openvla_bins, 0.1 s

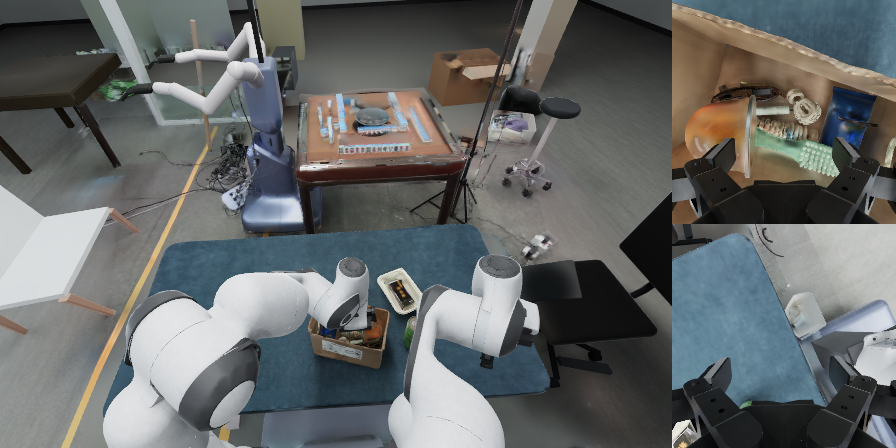R 383 313 798, 24 72 65, -36 69 -63, 85. L 53 331 1019, 4 68 73, -100 8 -2, 85. Camera 1090, -3 -68 -73

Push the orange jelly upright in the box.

128 128 128 128 128 128 255 122 129 130 128 128 128 255
